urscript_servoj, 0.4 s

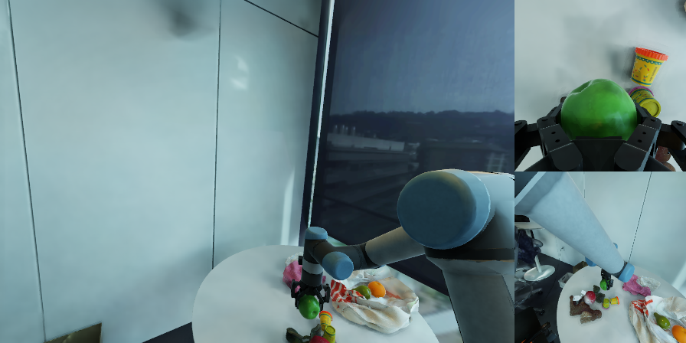R joints -183 -63 106 -132 -90 22, 585 101 112, -1 0 -100, -42 -91 1, 72. Camera -4 537 707, 94 -31 -14, -31 -95 7
servoj([-3.1957, -1.1003, 1.8440, -2.3059, -1.5737, 0.3796])
rq_move(39)

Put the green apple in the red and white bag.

servoj([-3.3876, -1.1785, 1.8264, -2.2195, -1.5735, 0.1144])
rq_move(157)
